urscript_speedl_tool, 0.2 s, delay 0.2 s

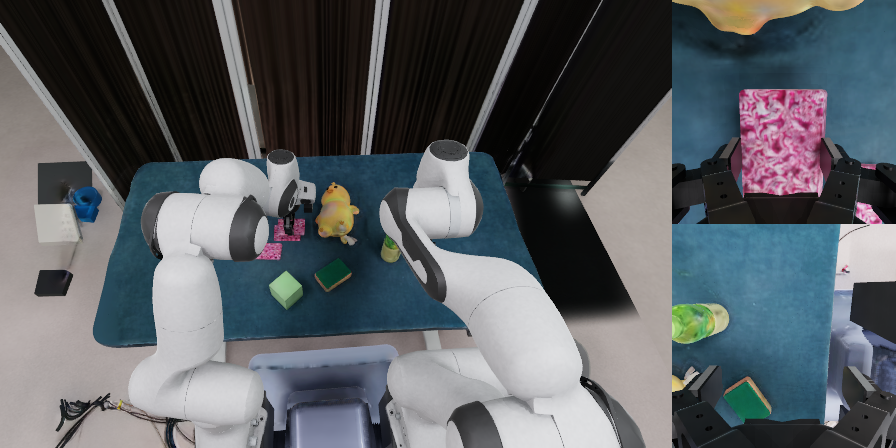R 216 867 519, 1 100 -1, 8 -1 -100, 85. L -133 1134 746, 0 100 0, 0 0 -100, 54. Camera 1188, 1 83 55, 100 -2 0

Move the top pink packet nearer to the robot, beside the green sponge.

speedl(in_tool([0.000, 0.000, 0.000, 0.00, 0.00, 0.00]), a=5) # right
rq_move(0) # right
speedl(in_tool([0.042, 0.131, 0.001, 0.00, 0.00, 0.00]), a=5) # left
rq_move(212) # left
